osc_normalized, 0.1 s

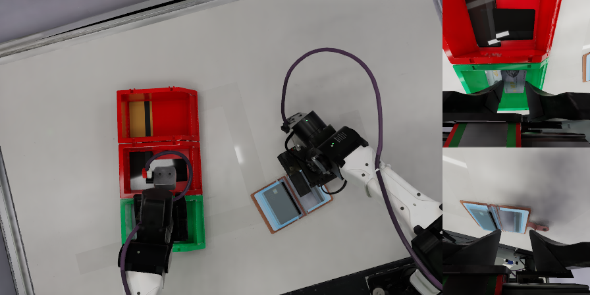R 279 -148 39, -6 15 -99, 23 -96 -16, 68. L 284 195 63, 35 -11 -93, -24 -97 2, 53. Camera 294 66 1162, 10 -3 -99, -27 -96 0

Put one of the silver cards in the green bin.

[0.000, 0.000, 0.000, 0.000, 0.000, 0.000, -0.59, 0.000, 0.000, -0.012, 0.000, 0.000, 0.000, -0.15]
